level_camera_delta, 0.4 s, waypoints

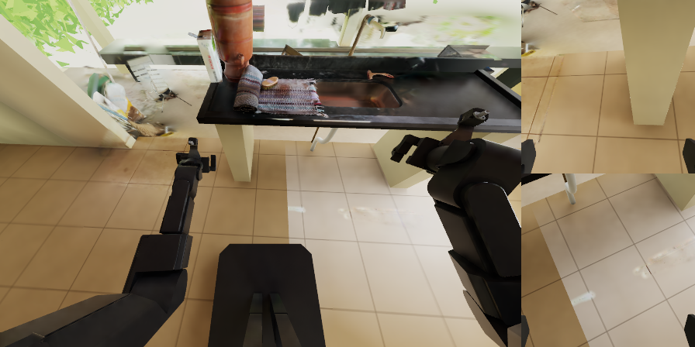R 424 328 239, 32 75 58, 87 0 -48, 100. L -266 513 384, -13 53 84, 98 18 4, 99. Base. Camera 529, -1 87 50, 100 1 0

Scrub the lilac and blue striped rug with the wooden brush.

R501499501500501499499 L500500500500500500500 B520496512
